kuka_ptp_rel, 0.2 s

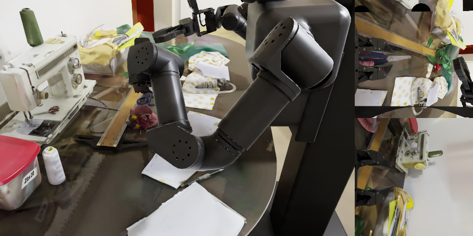R joints 35 -23 -58 -144 -49 46 29, 402 -412 216, 92 26 -29, 26 -96 -2, 50. L joints -44 23 -46 -125 13 77 -51, 379 -105 120, 7 -70 -71, -100 -9 0, 32. Camera 209 822 612, 6 -83 -55, -100 -8 1

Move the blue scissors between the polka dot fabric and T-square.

R: GRIP(49.6)
L: PTP_REL {A1 -2.09, A2 -4.76, A3 -2.64, A4 3.32, A5 -0.69, A6 1.04, A7 1.18}
L: GRIP(0.0)
